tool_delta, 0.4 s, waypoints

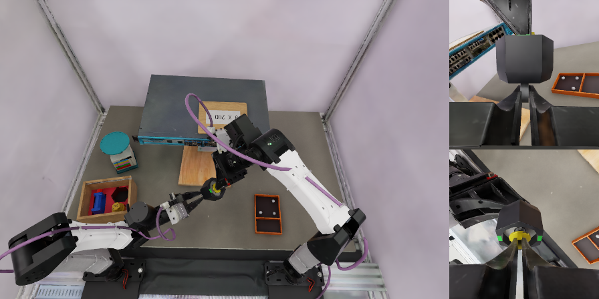R 0 669 337, -59 81 9, 68 43 60, 5. L -42 733 336, 90 -24 38, 44 40 -80, 9. Camera 964, 2 82 57, 100 -3 0

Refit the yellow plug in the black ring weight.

R499501504500500501495 L500500500500500500491
